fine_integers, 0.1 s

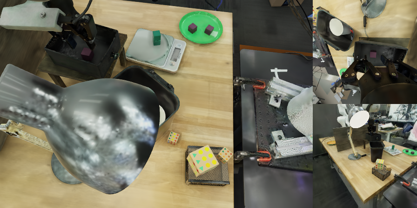R 683 -57 209, -20 2 -98, 97 -13 -21, 55. Camera 439 331 691, 4 -44 -90, -99 -13 2
68283,-5708,20861,-22392,-19705,2118,5550

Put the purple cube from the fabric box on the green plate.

68089,-5479,18872,-22515,-19784,1911,5562
